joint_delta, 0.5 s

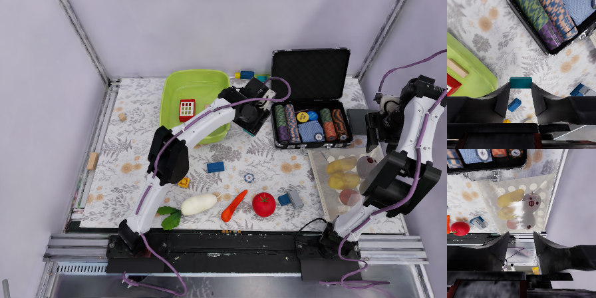R joints -30 97 96 -80 -5 -29, 267 -455 199, 19 1 -98, 0 -100 -1, 59. L joints -44 135 128 -53 -2 -4, 399 -68 118, 38 -32 -87, -63 -78 1, 50. Camera -182 6 950, 51 2 -86, 1 -100 -2

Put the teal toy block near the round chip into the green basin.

R500500500500500500501 L642426490413409341487
